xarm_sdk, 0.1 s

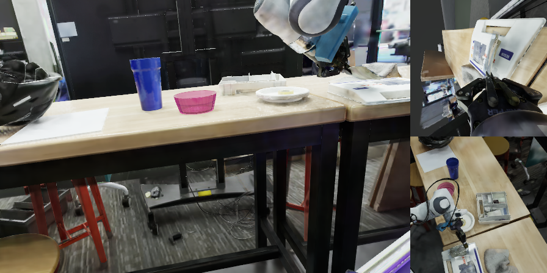R 394 -191 70, -21 -79 -58, 10 57 -82, 3. Camera -78 578 173, 82 -48 -32, -53 -85 -8
arm.set_servo_cartesian([393.7, -191.1, 70.3, -125.3, -2.2, 166.9])
arm.set_gripper_position(30)

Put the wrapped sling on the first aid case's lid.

arm.set_servo_cartesian([408.8, -191.1, 61.6, -125.0, 0.2, 167.8])
arm.set_gripper_position(4)
